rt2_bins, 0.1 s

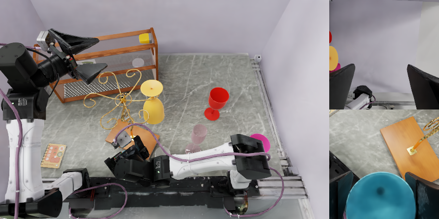R 90 134 146, 66 59 -46, 66 -75 -1, 89. L 261 171 501, 71 -70 -1, 2 1 100, 89. Camera -189 -3 949, 51 -2 -86, -1 -100 2

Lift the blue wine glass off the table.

0 129 128 131 128 128 127 1 128 128 128 128 128 128 0
